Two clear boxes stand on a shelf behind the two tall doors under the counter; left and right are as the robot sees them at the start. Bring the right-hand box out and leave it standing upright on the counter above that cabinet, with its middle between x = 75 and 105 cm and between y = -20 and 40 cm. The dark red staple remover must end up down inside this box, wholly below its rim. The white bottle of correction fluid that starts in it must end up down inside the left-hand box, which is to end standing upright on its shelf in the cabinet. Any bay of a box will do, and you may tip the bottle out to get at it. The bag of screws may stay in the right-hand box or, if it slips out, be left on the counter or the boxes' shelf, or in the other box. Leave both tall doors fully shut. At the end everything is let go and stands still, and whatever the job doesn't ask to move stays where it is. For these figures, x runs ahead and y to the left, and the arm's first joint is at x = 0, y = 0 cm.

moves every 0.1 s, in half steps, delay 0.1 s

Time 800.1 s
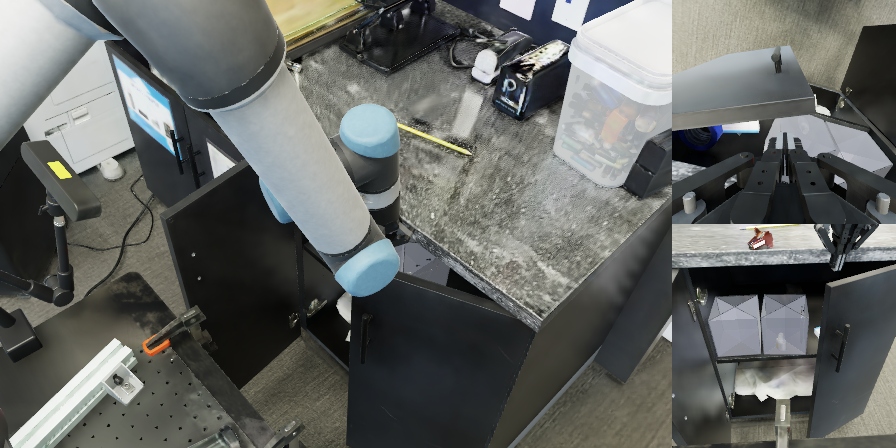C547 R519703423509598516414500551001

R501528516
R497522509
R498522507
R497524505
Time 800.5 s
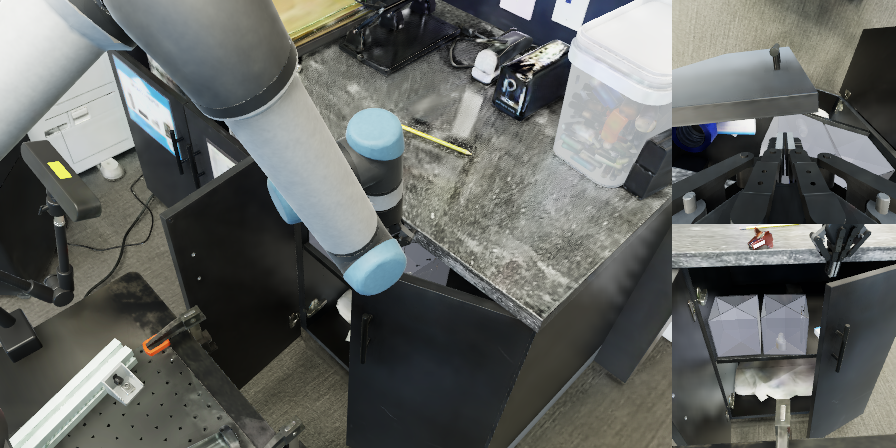C547 R520707425508599515413500549001

R497532505
R499524496498494501499
R500516485496492501499
R503506476492490502499
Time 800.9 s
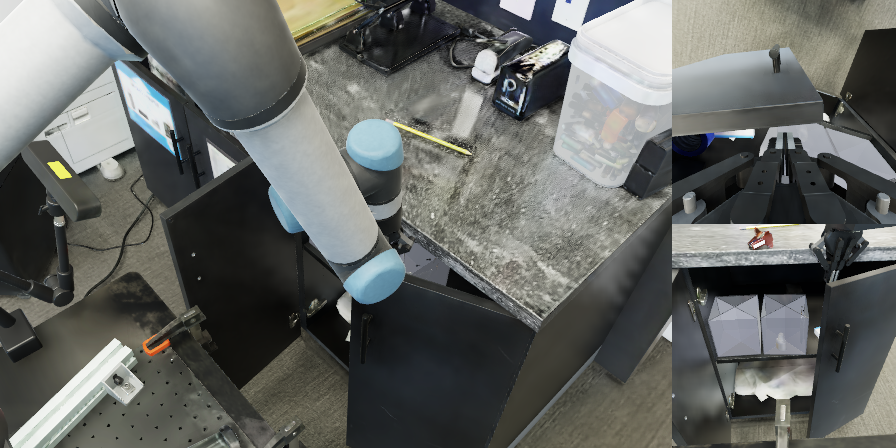C547 R520712424508599515412500547001

R503502472493490504499
R505500469491490505499
R507496468492490502499
R509496468492490502499
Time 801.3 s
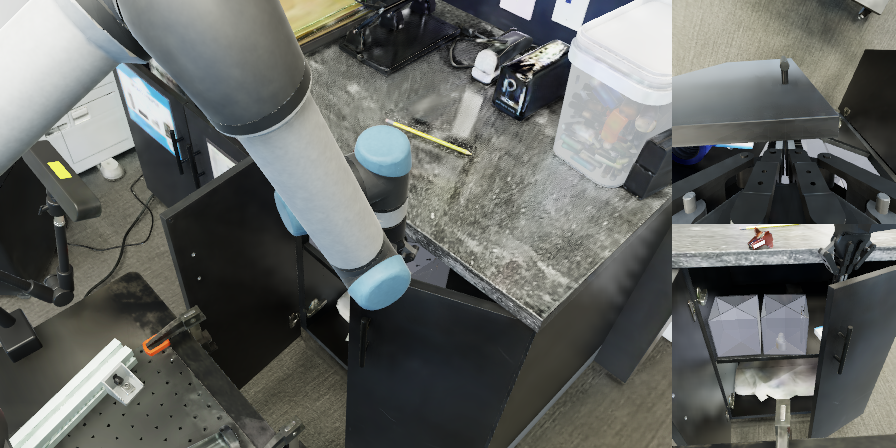C547 R520713419504599510409500542001

R507494475494492502499
R511494475492490502499
R515492476492488502499
R518492471490486503499
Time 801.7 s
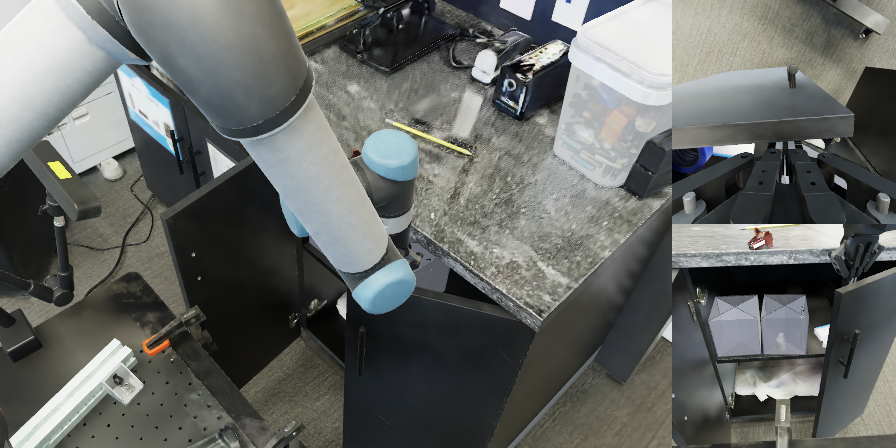C547 R521714414502600505407500536001

R518490471490488503499
R518490471488488502499
R515490482494492500499
R516492484494490500499
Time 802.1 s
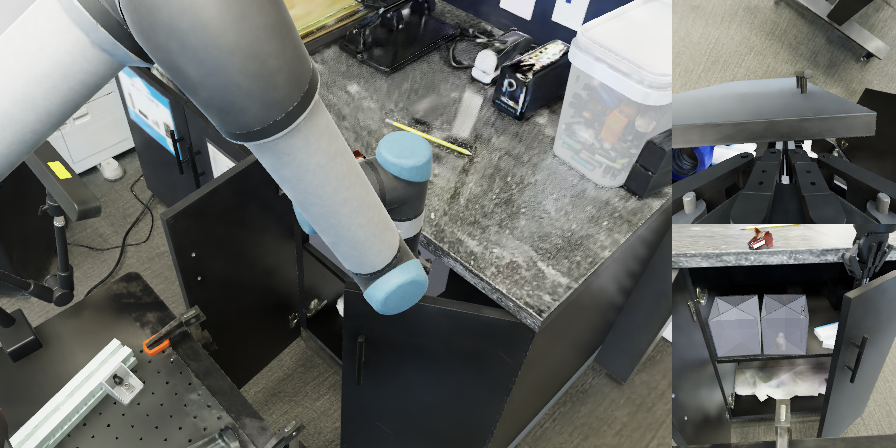C547 R523713408499600498404500528001

R519492481492490501499
R523492474488486502499
R521494472488486502499
R521498472490486503499
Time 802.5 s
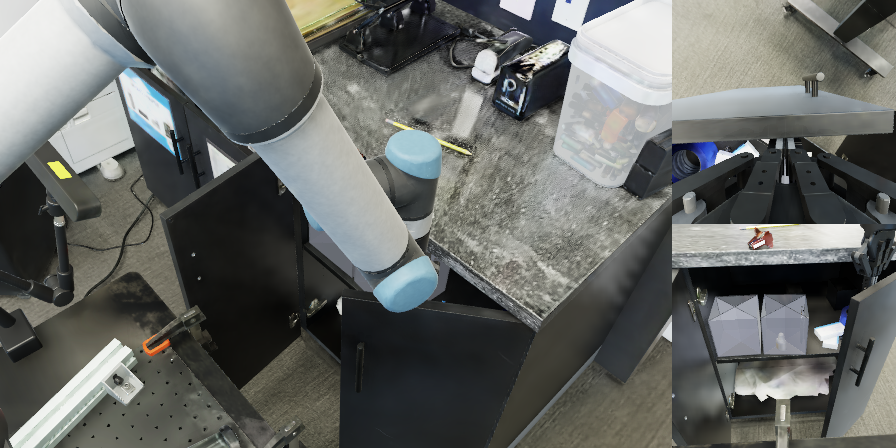C547 R526713405499600493402500521001

R520498470490486501499
R520500470488488502499
R518500471488488502499
R519500473488488502499
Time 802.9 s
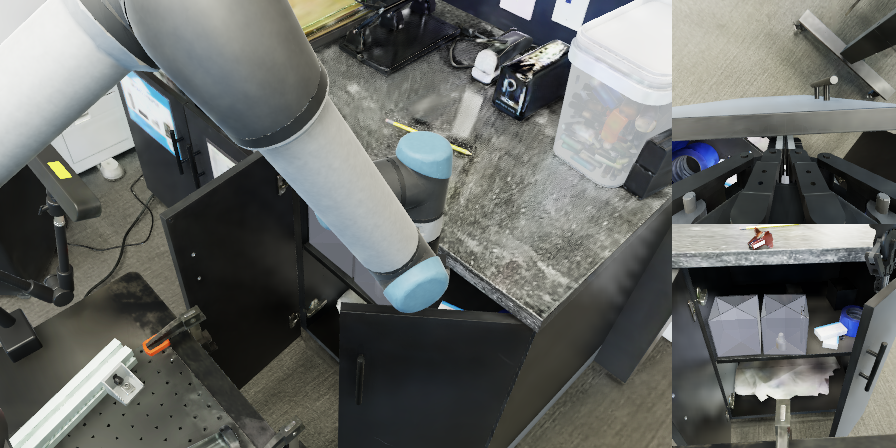C547 R530713399498599485401500513001

R518500471490486501499
R512500479492490501499
R512500479492492501499
R514500477492492501499
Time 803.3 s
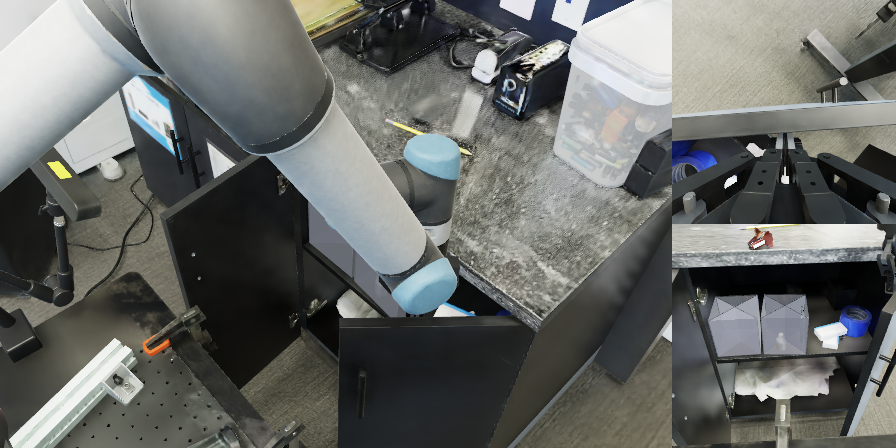C547 R533713395499598479400500506001

R518500471492488501499
R517500469492488501499
R517500469490488501499
R516500470489490499499
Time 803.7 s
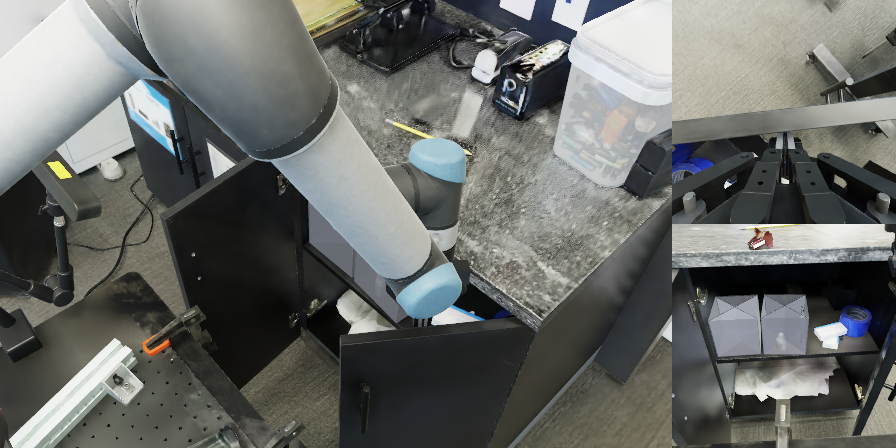C547 R535713390500597474400500499001

R510500480494494500499
R513500481496494499499
R516500478494492500499
R521500472491490499499
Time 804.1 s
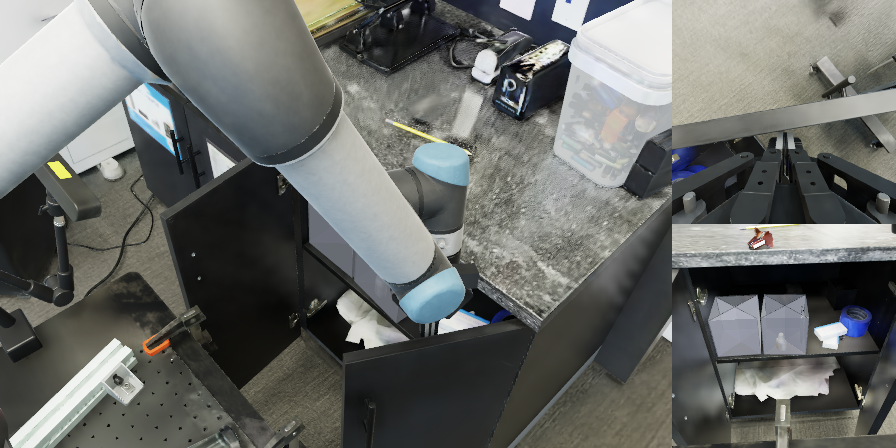C547 R538713386502595470400500494001

R520500470491490499499
R520500470493490498499
R520500470494490500499
R521500472492492501499
